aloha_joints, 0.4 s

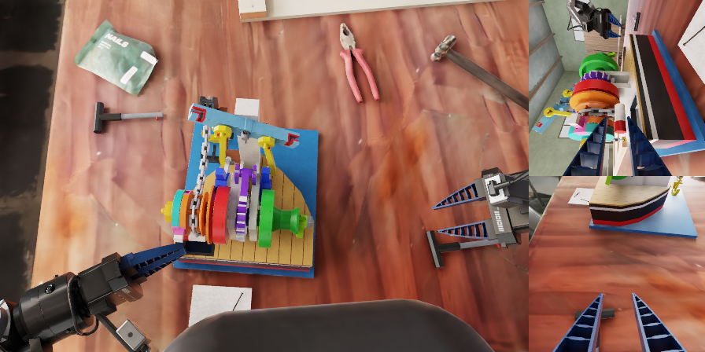R joints -36 -89 57 -76 29 -71 -29, 308 -322 81, 2 75 -66, 100 -1 2, 36. L joints 14 40 -8 -102 -46 -59 105, 283 122 100, 37 -93 -4, -8 1 -100, 24. Camera 134 -7 775, 37 -3 -93, -7 -100 0
[0.242, 0.697, -0.142, -1.780, -0.810, -1.035, 1.836, 0.24, -0.620, -1.551, 1.003, -1.322, 0.504, -1.240, -0.500, 0.36]

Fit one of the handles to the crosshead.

[0.242, 0.696, -0.142, -1.780, -0.810, -1.035, 1.836, 0.23, -0.637, -1.665, 1.063, -1.448, 0.724, -1.128, -0.425, 0.37]
